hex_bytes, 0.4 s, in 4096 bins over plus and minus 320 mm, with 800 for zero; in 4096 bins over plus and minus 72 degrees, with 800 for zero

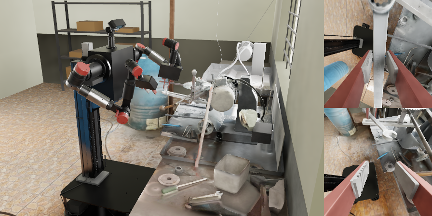R -63 535 1757, 37 71 60, 85 0 -52, 41. L 27 573 1988, -21 97 11, 98 22 -5, 22. Camera 853, 0 34 94, 100 0 0

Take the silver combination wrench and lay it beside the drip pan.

80080080080080080065C5C876F8496EB83F96DFFF
